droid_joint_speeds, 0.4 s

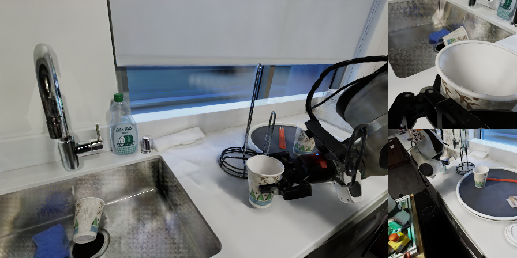R joints 5 -4 7 -157 117 125 23, 437 241 88, 44 83 -35, 89 -46 3, 78. Camera 146 547 392, 84 -36 -41, -37 -93 5

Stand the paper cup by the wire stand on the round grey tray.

[-0.21, -0.05, -0.21, -0.01, -0.50, -0.18, 0.10, 0.08]
